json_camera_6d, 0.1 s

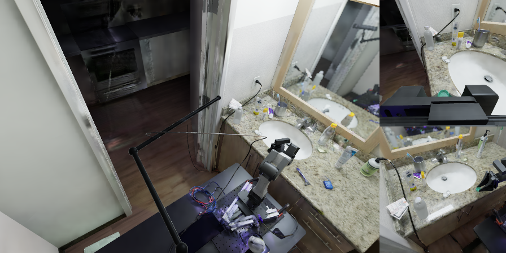R 554 167 1417, -20 -38 90, 98 -12 17, 27. Camera 1185, 0 -70 -72
{"arm": {"position": [0.554, 0.167, 1.417], "rotation": [-0.047, -0.917, -0.397, 0.978, -0.123, 0.170], "gripper": 0.027}}

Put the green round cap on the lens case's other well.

{"arm": {"position": [0.557, 0.155, 1.411], "rotation": [-0.079, -0.895, -0.438, 0.974, -0.162, 0.156], "gripper": 0.020}}
